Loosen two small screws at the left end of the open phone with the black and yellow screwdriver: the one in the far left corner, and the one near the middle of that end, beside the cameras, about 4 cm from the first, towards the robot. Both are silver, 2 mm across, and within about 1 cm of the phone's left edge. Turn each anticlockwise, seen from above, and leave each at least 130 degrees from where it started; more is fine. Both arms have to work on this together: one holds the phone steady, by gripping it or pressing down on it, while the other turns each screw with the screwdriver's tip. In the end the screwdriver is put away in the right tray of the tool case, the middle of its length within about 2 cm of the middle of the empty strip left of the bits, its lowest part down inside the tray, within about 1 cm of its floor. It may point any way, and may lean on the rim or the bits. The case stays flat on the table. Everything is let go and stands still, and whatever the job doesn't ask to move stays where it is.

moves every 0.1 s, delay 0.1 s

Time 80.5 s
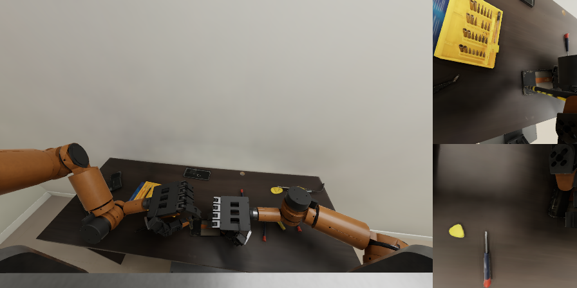C541 R501682313489599508577514438023e624633275 L471659312542590487574474562000e369593338 E500541

L499501500499488500500
L499501500499487500500
L499501499499488500500
L499501499499489500500
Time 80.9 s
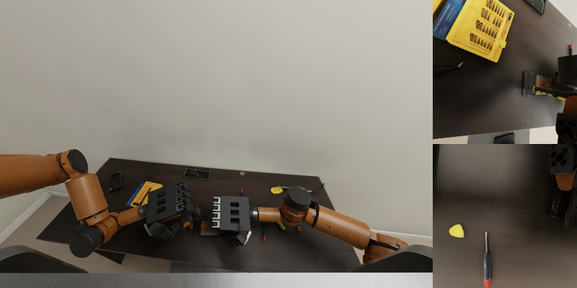C541 R501682313489599508577514438023e624633275 L471659313544590495562474574000e368599335 E500541

L499502500499489500500
L499502500500488500500
L499501499500488501500
L499501499499488500500
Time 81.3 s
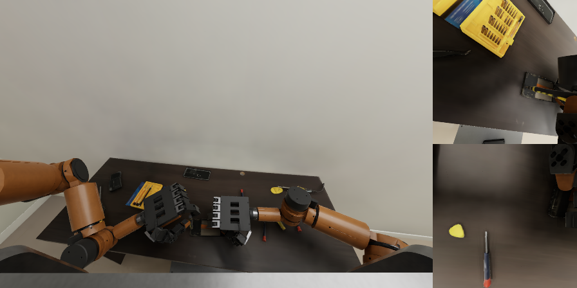C541 R501682313489599508577514438023e624633275 L470659313544590503548474584000e368605330 E500541

L499501499499488500500
L499502499499488500500
L499502499499488500500e513517485
L499502499499488500500e515516485
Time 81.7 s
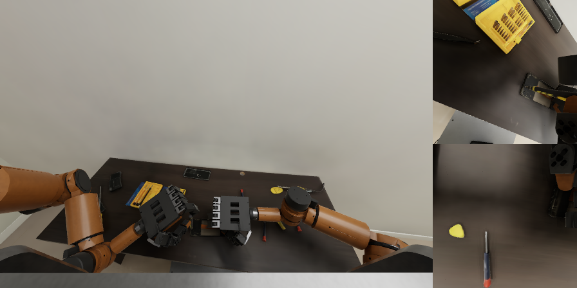C541 R501682313489599508577514438023e624633275 L470659314543590511531474591000e370613324 E500541

L500501498500489500500
L499501498500489501500
L499502499499488500500
L499502499499488500500
